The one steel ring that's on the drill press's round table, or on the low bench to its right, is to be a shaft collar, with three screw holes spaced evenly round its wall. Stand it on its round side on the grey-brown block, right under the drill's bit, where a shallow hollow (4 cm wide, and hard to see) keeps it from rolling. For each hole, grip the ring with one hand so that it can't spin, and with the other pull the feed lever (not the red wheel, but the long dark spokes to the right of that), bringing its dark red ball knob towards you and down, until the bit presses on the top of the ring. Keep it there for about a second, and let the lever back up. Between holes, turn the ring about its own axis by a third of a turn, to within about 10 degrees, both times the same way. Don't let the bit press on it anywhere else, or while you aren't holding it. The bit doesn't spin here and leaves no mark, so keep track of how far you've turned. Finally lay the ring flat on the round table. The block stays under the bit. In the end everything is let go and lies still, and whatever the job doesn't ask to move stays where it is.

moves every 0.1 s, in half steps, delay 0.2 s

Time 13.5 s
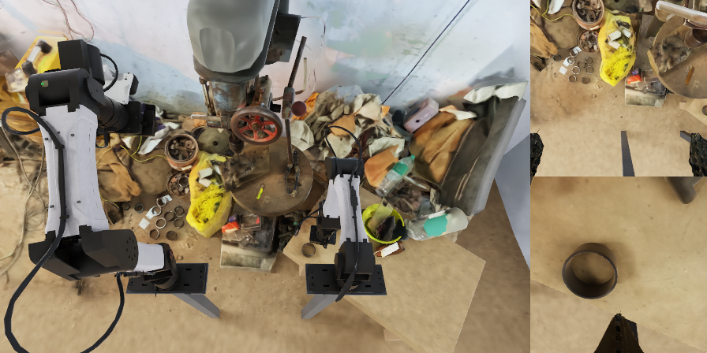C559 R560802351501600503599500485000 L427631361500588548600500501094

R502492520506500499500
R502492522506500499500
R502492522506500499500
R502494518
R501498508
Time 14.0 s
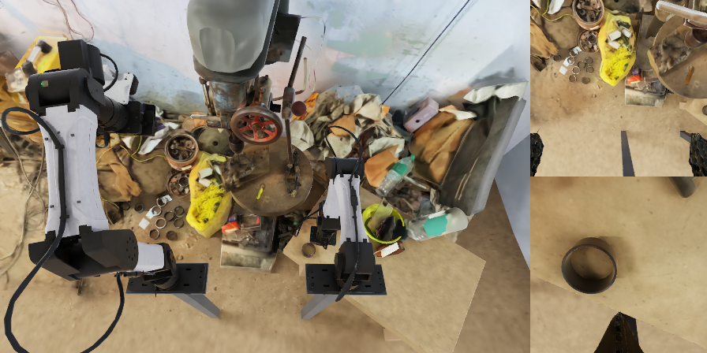C559 R560801350501600503599500485000 L427631361500588548600500501094

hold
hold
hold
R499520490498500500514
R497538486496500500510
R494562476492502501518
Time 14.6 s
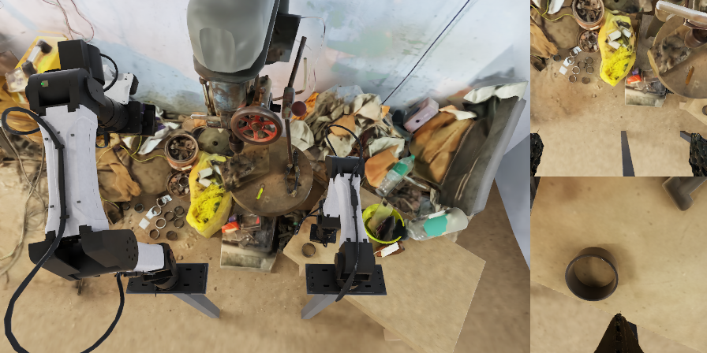C559 R560801352501600505599500485000 L427631361499588548600500501094

R491580461488502501509
R489582445484502501511
R489574437482502502505
R491552443482500502500
R494546450484500501500
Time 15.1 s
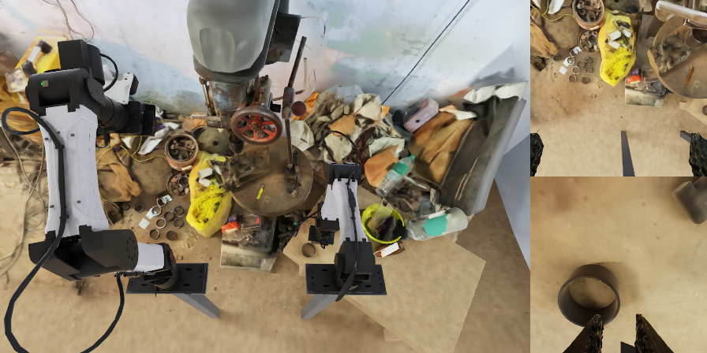C559 R560809354501600507599500485022 L427631361499588548600500501094

R494544454486500501500
R494546454486500501500
R494542448484500501500
R493538444484500501500
R494536448486500501500
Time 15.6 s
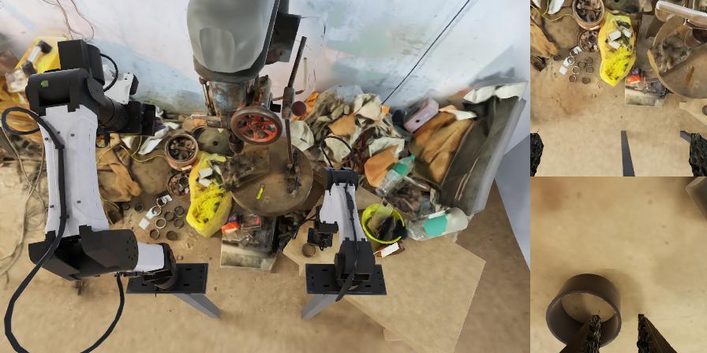C559 R560816354501600506599500484025 L427631361499588548600500501094

R494536448486500501496
R494538448486500501500
R494538450486500501500
R494532448486500501500
R494524448486500501500
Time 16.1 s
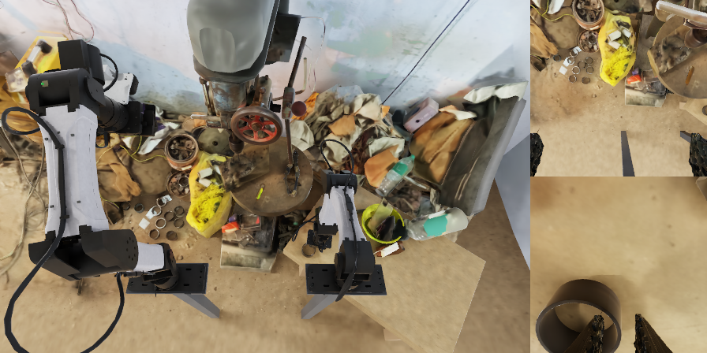C559 R560820353501600505599500484022 L427631361499588548600500501094

R494520448486500501500
R494520450486500501500
R494520450486500501500
R494520450486500501500
R494516454486500501494
R495510466490500501494
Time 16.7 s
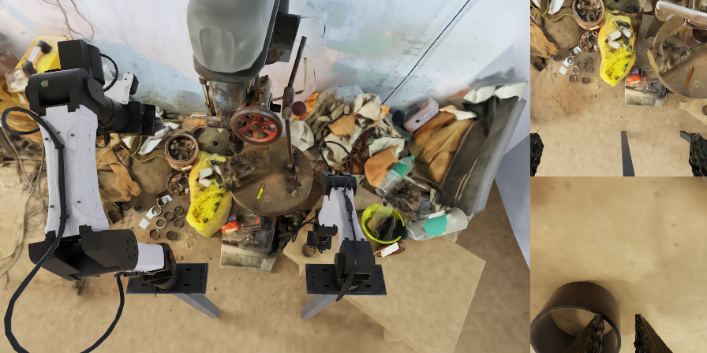C559 R560822352501600504599500484022 L427631361499588548600500501094

R496504482
hold
R499498506
R499498506
R499498506
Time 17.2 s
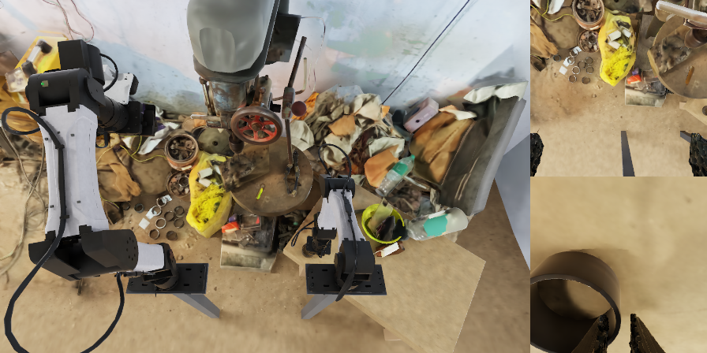C559 R559824346501600498599499484016 L427631361499588548600500501094

R499498506
R499498506
R499498506
R501498506
R501498506502500502484
R501498508502500502484
R501498508502500500494
R501500508502500500495
R501500506502500500495
R501500506502500500495
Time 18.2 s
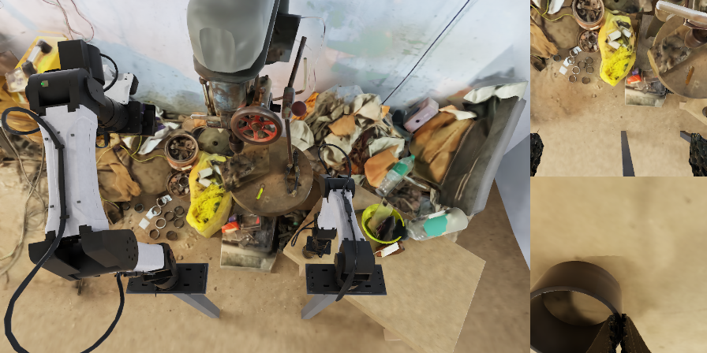C559 R559824346501600498599499484006 L427631361499588548600500501094

R500500504
R501500506
R501500506
R500500504
R500500504
R500500504
R500500504
R500500504
R500500504
R500500504
R500500504
hold
hold
R500500502500500500514
R500500502500500500506
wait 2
R501498494
R501498494
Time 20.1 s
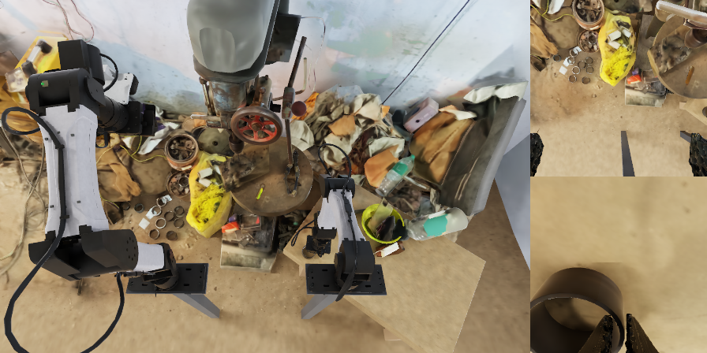C559 R559824347501600500599499484011 L427631361499588548600500501094

R502498496
R500500498
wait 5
R500504496
R500506496498500502500
R499508492
R499510488
R497510484
R496510480
R498510478
R498510478494500501500
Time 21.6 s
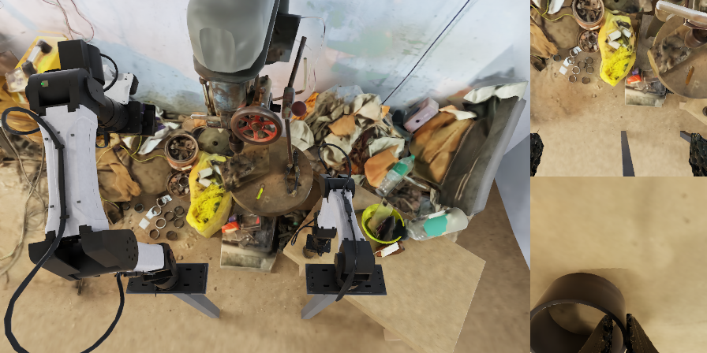C559 R559824349501600501599500484011 L427631361499588548600500501094

R498510478494500501500
R498510478494500501500
R498508476
R498506478
R499502484
R499500492
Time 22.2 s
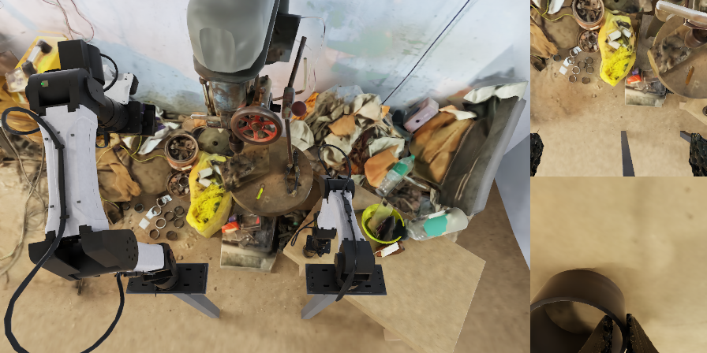C559 R559825348501600500599499484011 L427631361499588548600500501094

hold
hold
hold
R500500502500500500489
R500500502500500500489
R500500502500500500495
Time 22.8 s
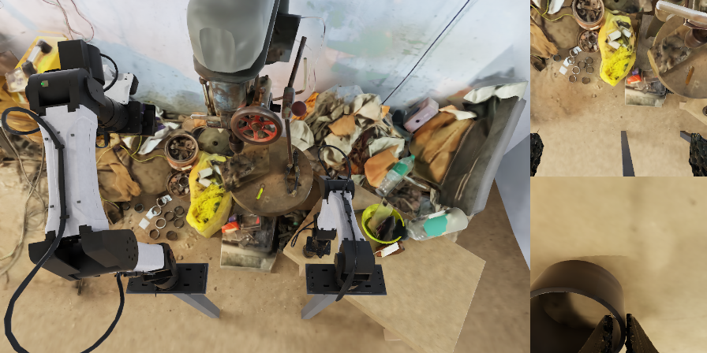C559 R559825346501600499599499484009 L427631361499588548600500501094

R500500500500500500495
R500500500500500500495
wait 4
R500490502
R500480504
R499464512504500500495
R500450518506500499495
R499432540512500501495
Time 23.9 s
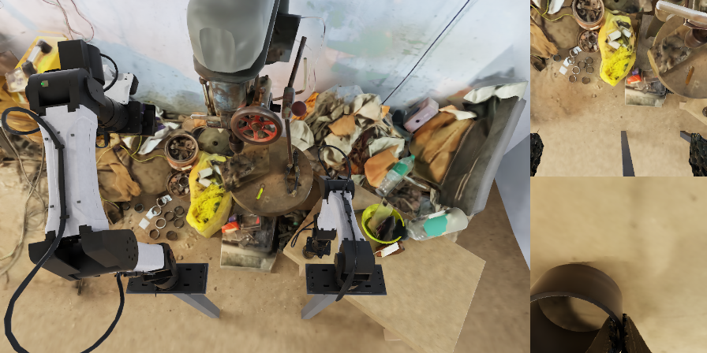C559 R559825346500600498599499484006 L427631361499588548600500501094

R500424568522500500495
R497410581528500500495
R495402579530500499495
R496420567526500500495
R491420563530500499495
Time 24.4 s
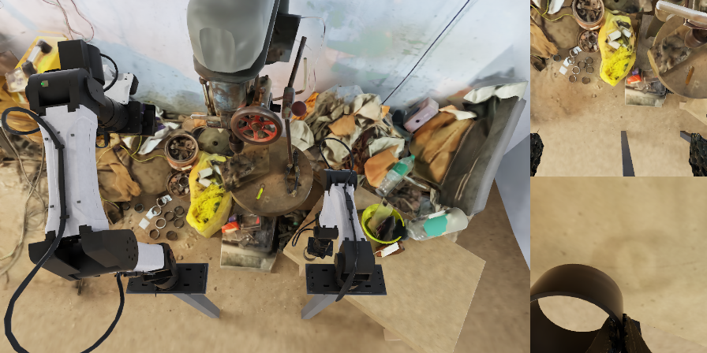C559 R559813342501600496599499484006 L427631361499588548600500501094

R487416561534500497495
R485412557532498497495
R484406568538500497495
R482402578544500498495
R484398576548502496495
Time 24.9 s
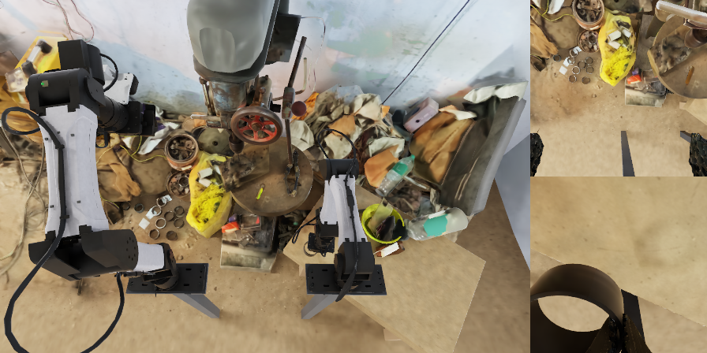C559 R557799342501600502599500485006 L427631361499588548600500501094

R484396576548502496495
R484394578550502496495
R485394580550502496495
R485390582552504494495
R483388580554504493495
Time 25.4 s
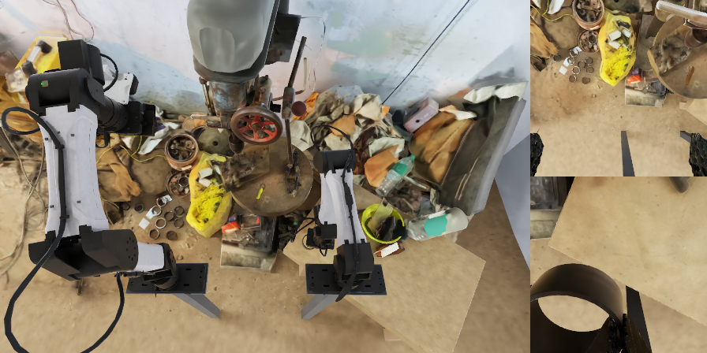C559 R554784344501599515599502486006 L427631361499588548600500501094

R484386576554504495495
R478386576554504495495
R473384579554506497495
R469386581554506497495
R455392582556506499495 L516498499502502500500
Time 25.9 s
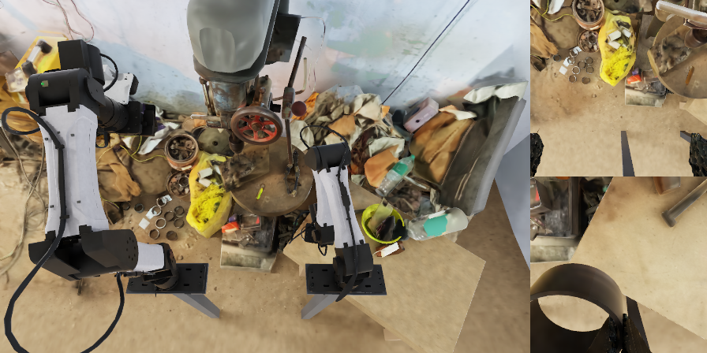C559 R551769347503595532599501488006 L427631361499588548600500501094

R444400579554508499495 L532494499504502500500
R444410571550510500495 L538494499506502499500
R440412571548512502495 L556488497510500499492
R443414565546514502495 L568484494516500499492
R447420557542514500495 L572482496518500500495
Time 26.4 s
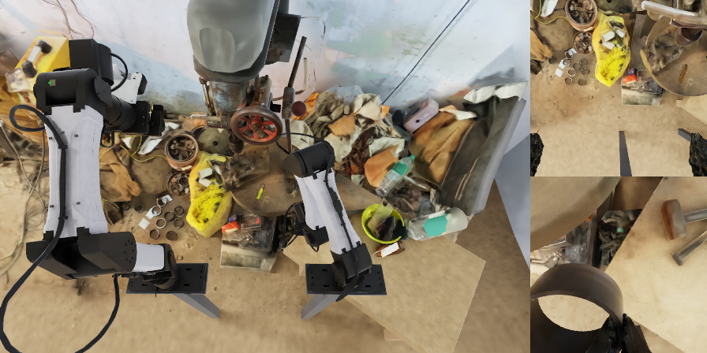C559 R540754354503586552600501492006 L432631361502588548600499497093

R444424555542514500495 L570480498518496498493
R445424557542514500495 L569480504518492498493
R441422557542514502495 L573482506520492498500
R456432552536514503495 L545486506516490499500
R454430552536514503495 L543484506518488498494
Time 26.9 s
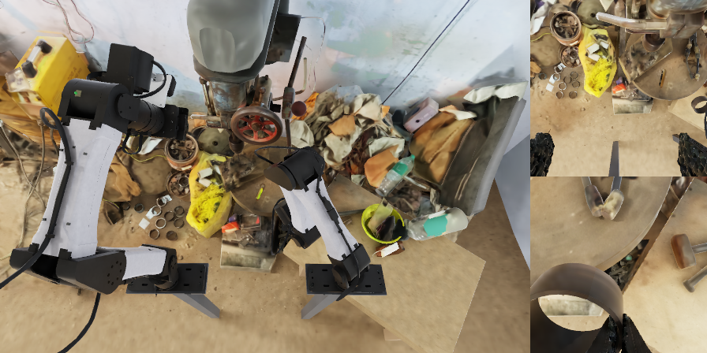C559 R529746358505577564600500493006 L450628360506584554599500489080

R452430552538514503495 L549478508520488498494
R436422556541510505495 L571476506522494498500
R446426551537510507495 L549480508518492496500
R451428556539512507495 L546480516518490496493
R451432562541512505495 L554480522518490496493
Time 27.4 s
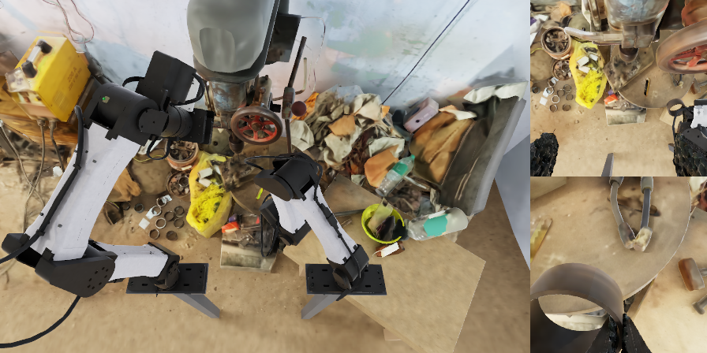C559 R520741363506569572600499493006 L464626358509580559599500485075

R439432567543510506495 L578478521520494498500
R453440556537508507495 L558476521520494496500
R460448554536508503495 L554470526522492494493
R463454555536508499495 L557466529523492492493
R449454566542506500495 L577466532523494492500
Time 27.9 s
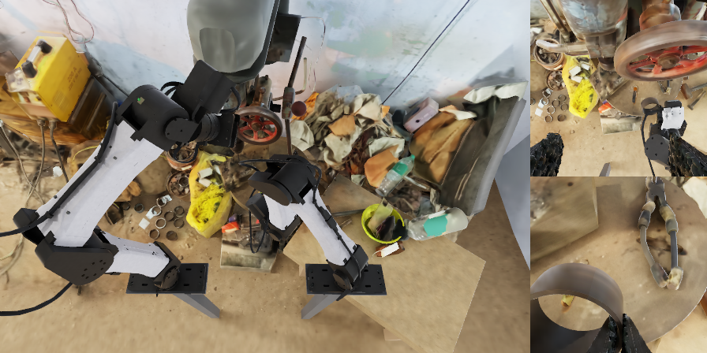C559 R511736370506559581600502491006 L477627359510577563598502483067

R455452556538506503495 L560472527519494492500
R457450556539506505495 L559474531519494492494
R457450558541506505495 L561472535521494492494
R450450568545506506495 L582470539523498492500
R460450554539506507495 L563474533519498492500
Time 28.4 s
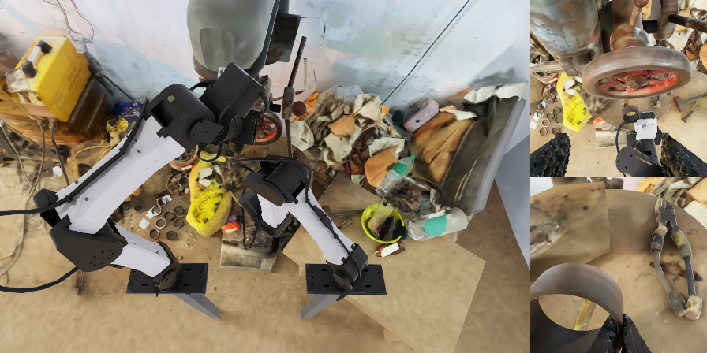C559 R505736378508550586600499491006 L489625362511573568598503481058

R470450549537506509495 L561476535519498492493
R476452550537508509495 L565470537519498490493
R472458555539508509495 L582468539521500490500
R480456546535508509495 L567474532519498490500
R484454544535508511495 L559478529517498493495
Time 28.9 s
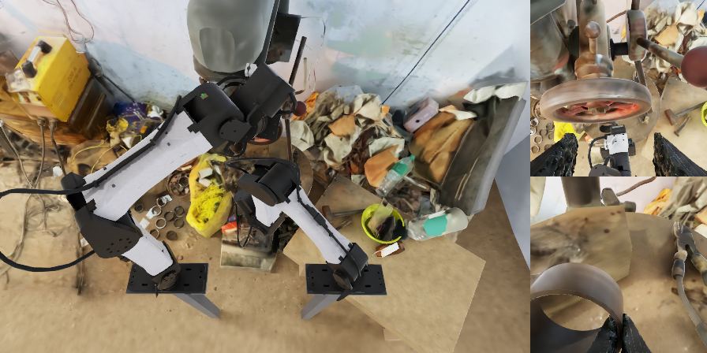C559 R499737384507541591600498493006 L500625366514568572598503479050

R490452545533510511495 L550474526517498493495
R490456547533510513495 L553470528517498493500
R494456543531510513495 L548476526515498493500
R495454539531510513495 L540480523514498495500
R495452533529510514495 L528480518512498495500
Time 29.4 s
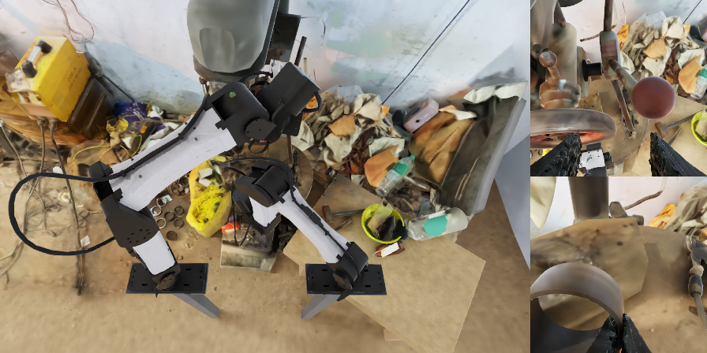C559 R495739390506533594600497495006 L513624370517563575597502476046

R495452531527510514495 L525478516512498495500
R497454532527510514495 L525478514512498495500
R497456532527510514495 L527480516512500497500
R499458532527510514495 L527484516512500497500
R499458532527510514495 L527484516512500497500
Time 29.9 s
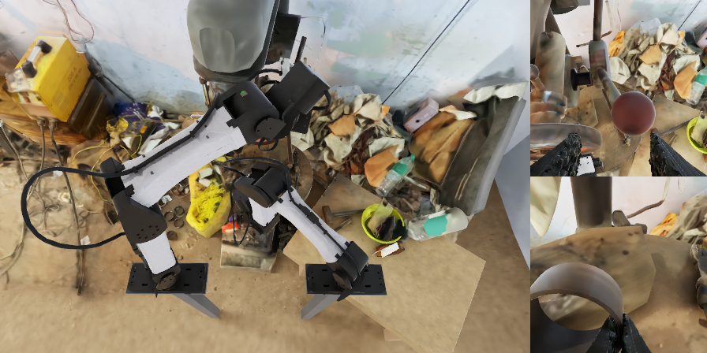C559 R494740393505528596600497495006 L517623372519562576597501476046

R499456530527510514495 L523482514512500497500
R500452524525510514495 L519480512510498497500
R502452522523508514495 L515480511510498499500
R502454520521508514495 L511482509510498499500
R502454518519508514495 L507486507508498499500
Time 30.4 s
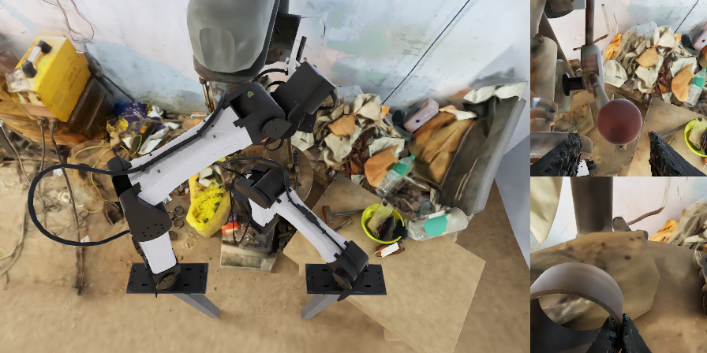C559 R493741395506524597600497495006 L521623373520560577597500475046

R502454518519508514495 L507488507508498499500
R501458516517508515495 L507488507508498499500
R499464510515506513495 L507490507506498499500
R499472506511504511495 L506492505
R498480502509502507495 L504494504
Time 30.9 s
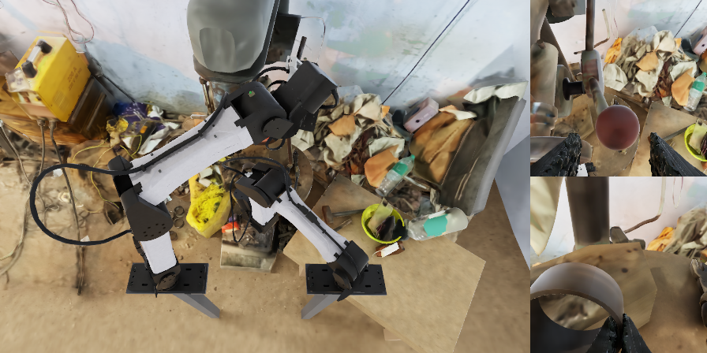C559 R494738397508520598600499492006 L521622373519559579597501476046

R496488500504500506495
R496494500
R496498498
R496500498
hold
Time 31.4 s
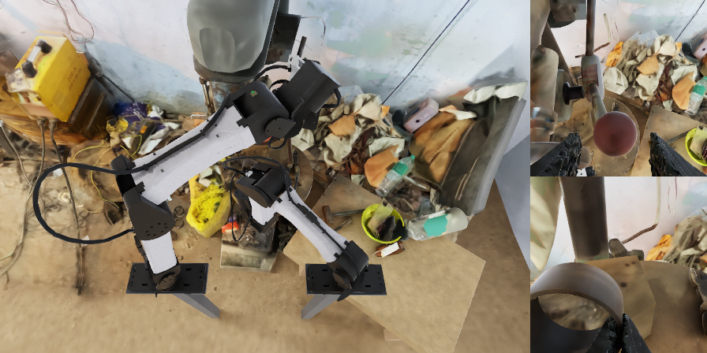C559 R494735398509515598599504490006 L522621374519557580597501476046

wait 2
R497508510502498498495 L503500514500500500488
R496516522506498496495 L507498530500500500488
R490524529507498493495 L510498547500500500483
R492530529507498491495 L511502553498502500489
R495524516505496492495 L502506544498502500494
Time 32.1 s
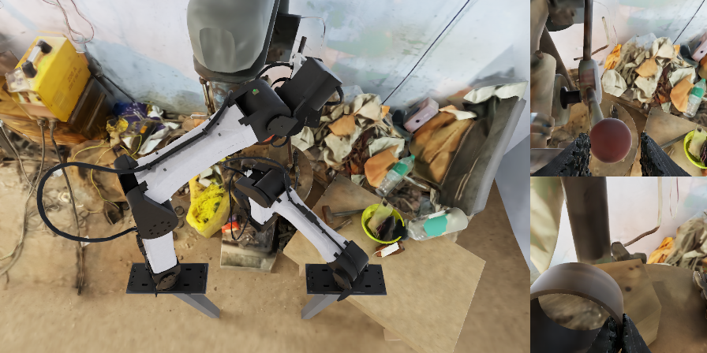C559 R493735400509513599599505490006 L524620375520556580597501476032

R491516511503496494495 L501512536496502500492
R487510507504496496495 L502514528496504500492
R485510509504496498495 L507516530
R486512505504496498495 L505520530
R492512501 L502514524
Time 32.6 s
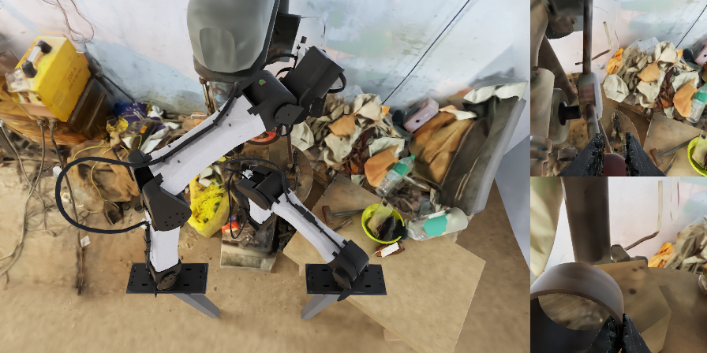C559 R491738403510509599599502490006 L525621382519556581597502476016

R496512498 L504512520
R498508498 L502512518
R496506498 L502514520
R498506498 L502520522
R498506498 L502524520
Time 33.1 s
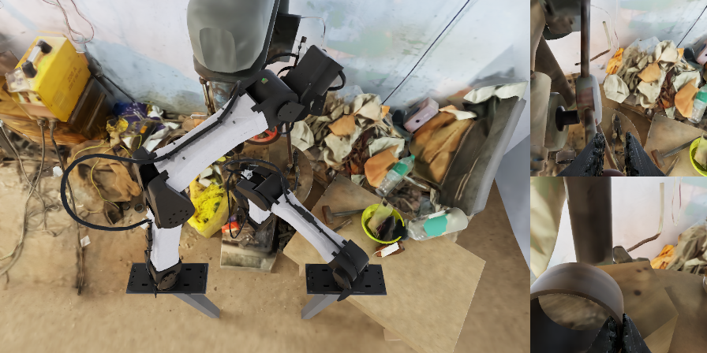C559 R491739404510508599599502490006 L526622385519556581597502476016

R498506500 L501526516
R496502500 L499526512
R496500500 L499524510
L497524510494502501500
L497526508494500501500
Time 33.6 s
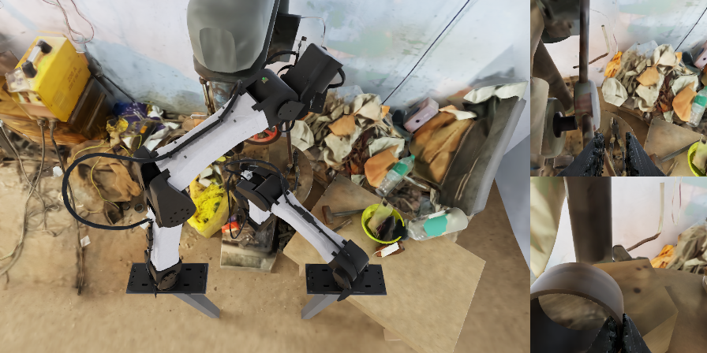C559 R491740404510508599600501490006 L526622387520555581597501475016

L497526508494500501500
L497524506494500501500
L498516504
L500508502
hold
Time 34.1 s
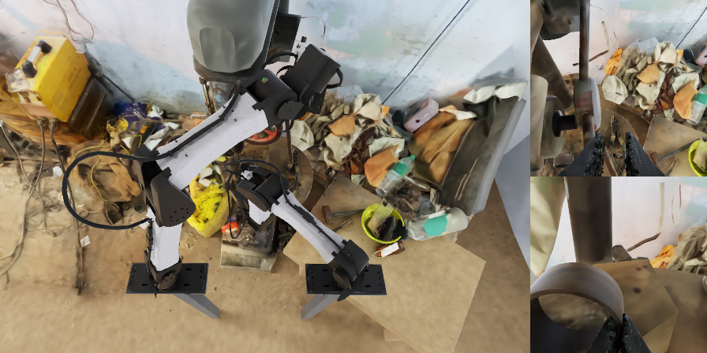C559 R491740404510508599600501490006 L526624388520556580597501475016

hold
hold
R496500500
R492502501
R488504501
R488506501502500500495
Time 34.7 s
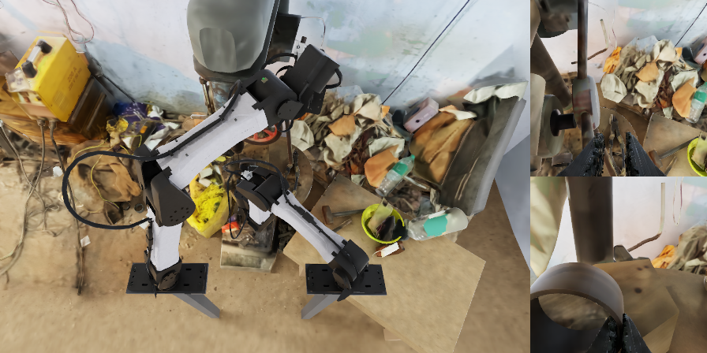C559 R490740404509508599600501491006 L526625388520557580597501475016

R486506499
R486508497
R484508495
R482510496
R480510496
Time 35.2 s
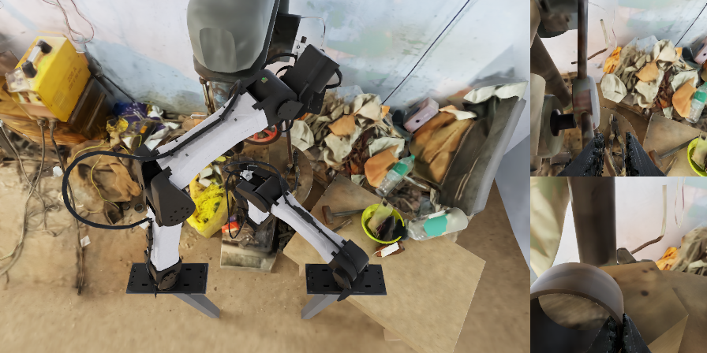C559 R489740405509506599600503491006 L526625388520557580597501475016

R480512498498500494495
R482512498495502492495
R484514497495502492495
R486514495493502493495
R486516495493504491495
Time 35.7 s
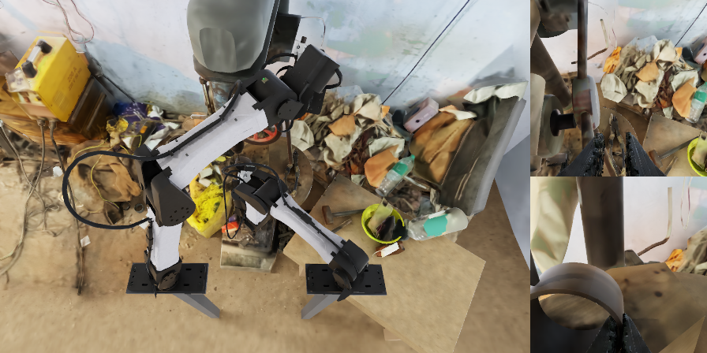C559 R486740405507504600600505493006 L526625388520557580597501475016

R488514495493504491495
R486514495493504491495
R490512495493504491495
R494512495493504491495
R496512496493504491495
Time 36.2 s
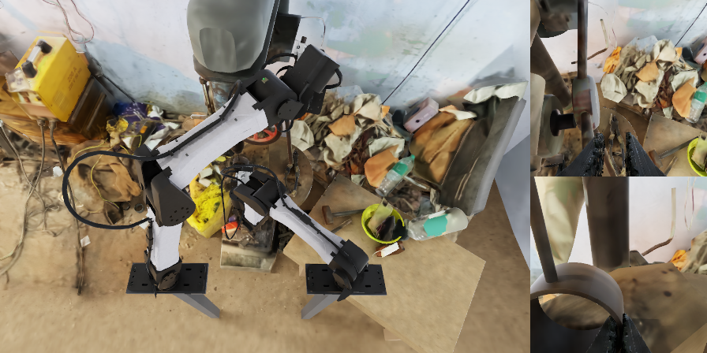C559 R484740405506503600600505493006 L526625388520557580597501475016

R496510496493504493495
R496510496493504493495
R496510496493504493495
R496510496493504493495
R498508498494504495495
R500508498496502494495
R498504498
